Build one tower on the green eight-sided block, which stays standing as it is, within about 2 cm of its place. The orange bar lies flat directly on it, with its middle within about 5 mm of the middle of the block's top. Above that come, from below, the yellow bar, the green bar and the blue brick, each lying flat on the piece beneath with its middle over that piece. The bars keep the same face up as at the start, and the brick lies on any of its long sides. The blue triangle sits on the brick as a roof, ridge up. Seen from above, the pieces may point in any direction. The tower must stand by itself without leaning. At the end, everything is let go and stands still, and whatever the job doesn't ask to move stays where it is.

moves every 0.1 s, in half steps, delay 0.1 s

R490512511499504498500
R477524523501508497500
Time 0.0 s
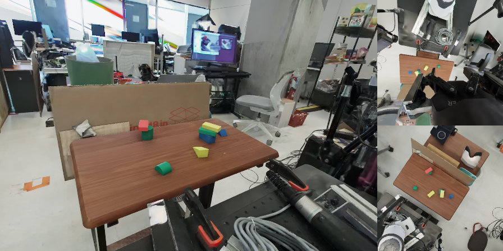C523 R533475331482598488432479429087e605404236

R452550550502514495500
R429574571501520493500
R409596586500522491500
R396610596499524492500
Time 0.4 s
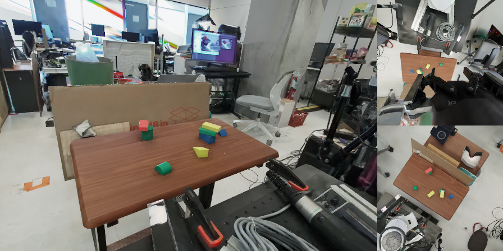C523 R526483339484598492427483434087e599401244

R390612603497524493500
R386608609497526493500
R384604613497526493471
R382604613497526493471
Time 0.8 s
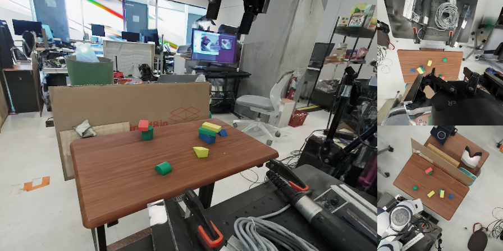C523 R512500353487599495419486443085e584396262

R382606613497526493474
R382608613497526493485
R382608615498526490494
R385610616500524489500
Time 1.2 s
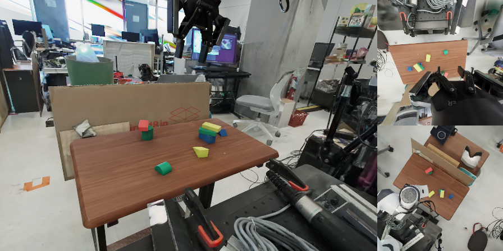C523 R497515368489599496412488454059e568399283

R387610620501524488500
R387612620502524490500
R389616619502524490500
R392620617502526490500
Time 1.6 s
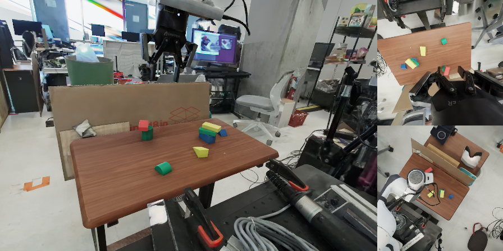C523 R481530382492600497407492464059e553410301

R410626603501526488500
R426630590503524488500
R450622566503522488500
R466608548503522488500
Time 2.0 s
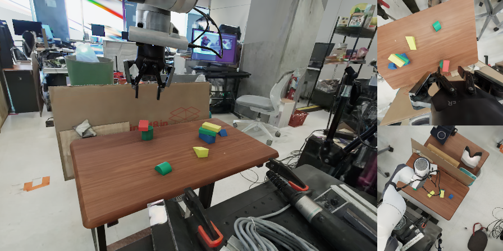C523 R470548394496600498403495476059e541425313

R480582533504518489500
R487558525505514491500
R492532521506508493500
R496514517505506496500
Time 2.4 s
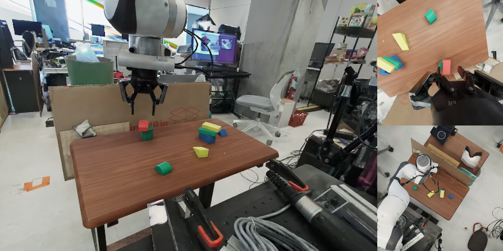C523 R468559396498600498401498483059e535434317

R499504513505504496500
R502502510
R501504508
R502506505
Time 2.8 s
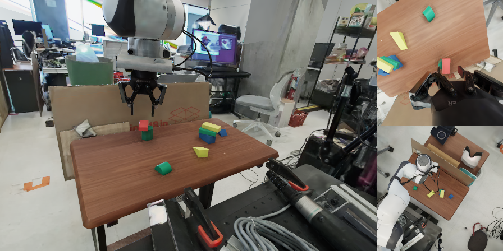C523 R468559397499600499401499484059e534435318

R502506504
R502506504
R501504502
hold
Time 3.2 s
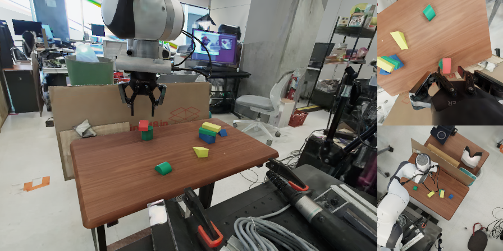C523 R468560398500600500401500485059e534435317

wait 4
R503512501
R503524503
R504532505
R501532508
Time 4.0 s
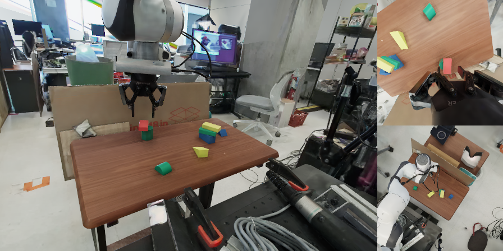C523 R468562398501600500401501485059e533437318

R499528507
R499524507
R498520505
R498518505
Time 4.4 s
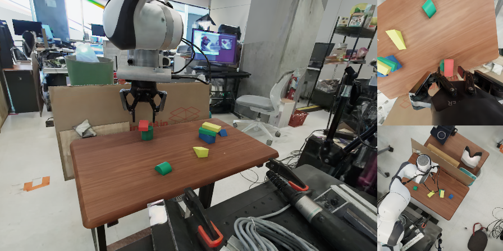C523 R469566398501600500401501485059e532439319

R498516505
R497516503
R497512503
R497508503
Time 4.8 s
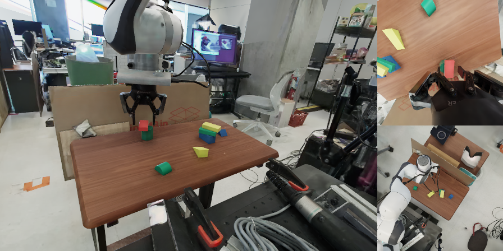C523 R468568398501600500401501485059e532440319

R497504503
R497502503
hold
hold
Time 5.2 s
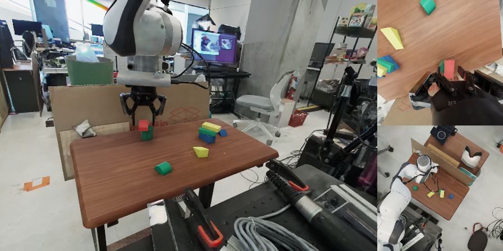C523 R468569399501600501401501485059e532441319

hold
hold
hold
hold
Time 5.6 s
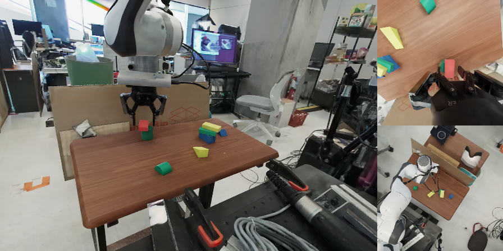C523 R469569399501600501401501485059e532441320

hold
R497500497
hold
hold
hold
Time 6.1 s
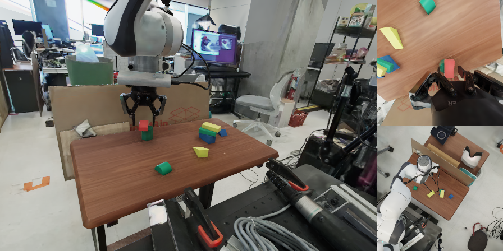C523 R468569399501600501401501485059e532441320

hold
R500500500498500501460
R499500498498500501460
R499500498498500501460
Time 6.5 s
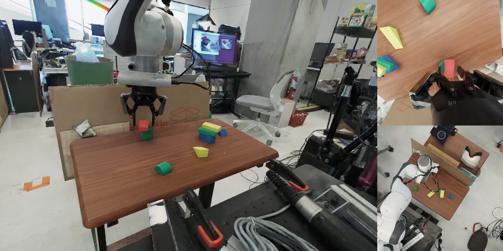C523 R468569399500600500401500484046e532441320

R501500497500500500460
R501498497500500500464
R501498497500500500471
R502492499500500500471
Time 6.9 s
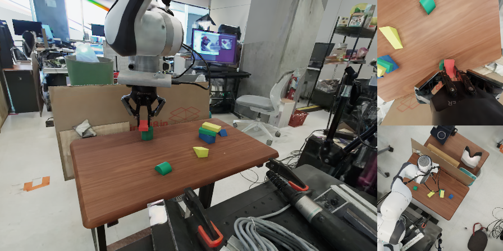C523 R468569399500600500401500484029e532441320

R502486499500500500471
R506486499
R513484501
R518488501
R522490499
R519490498
R515490494
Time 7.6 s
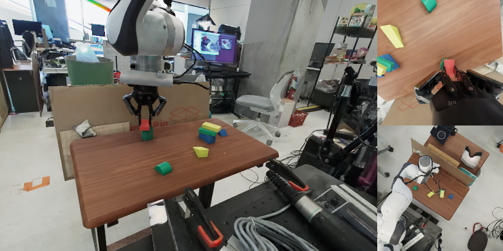C523 R469569400500600500401500484029e532441320

R511490491
R509488490
R509488490
R509488490
R509490490
R509490490
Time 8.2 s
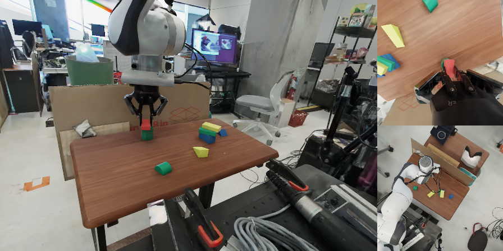C523 R470568400500600500401500485029e533440320

R508492492
R505496496
hold
hold
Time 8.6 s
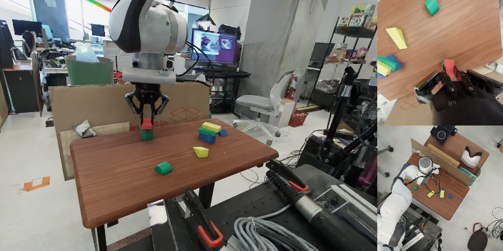C523 R471567399500600500401500485029e533439320

R499504503
R497502503
R497502503
R497502503
R497502503
R497502503
R497502503
R497502503
R499502503
R500502504
R500502504
R500502504
R500502504
R497502503
R497502503
R497502503
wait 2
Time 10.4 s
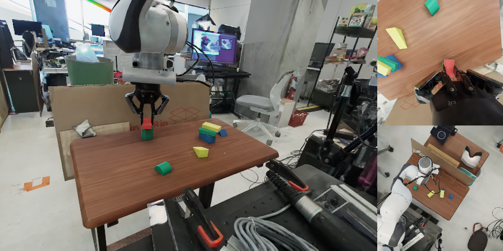C523 R471567399500600500401500484029e533439320

hold
hold
hold
hold
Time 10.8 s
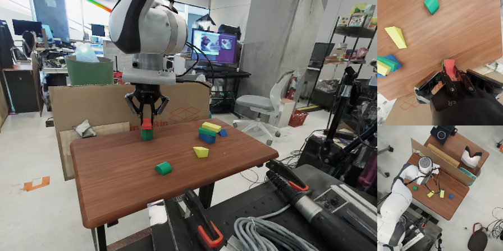C523 R471567399500600500401500484029e533439320

hold
R502502499
R502506499
R502510499
R502510499
R500508500
R499504503
hold
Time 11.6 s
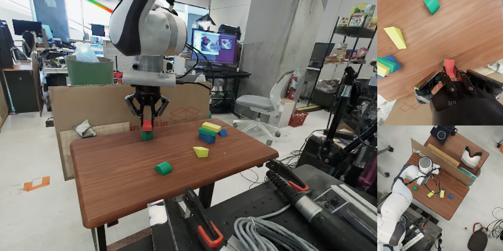C523 R471569399500600500401500484029e533440320

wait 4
R500498500
R500492500
R501492502
R502494504
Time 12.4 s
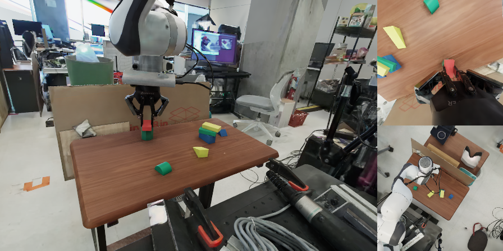C523 R471568400500600500401500485029e533440320

R502498504
R503504501
R502504499
R502504499
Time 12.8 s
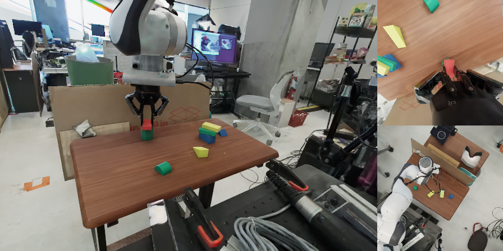C523 R471568400500600501401500485029e533440320

hold
hold
hold
hold
R500500500500500500530
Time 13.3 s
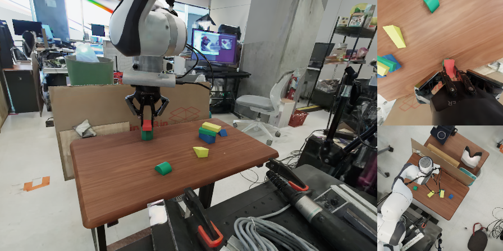C523 R471569400500600500401500485029e533440320

R500500500500500500530
R500500500500500500530
R500500500500500500523
R504484500500500500514
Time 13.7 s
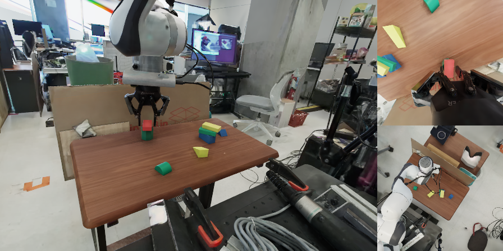C523 R471569400500600500401500484055e533440320

R509466500
R552450503500488500500
R593436503497476499500
R642444499497458499500
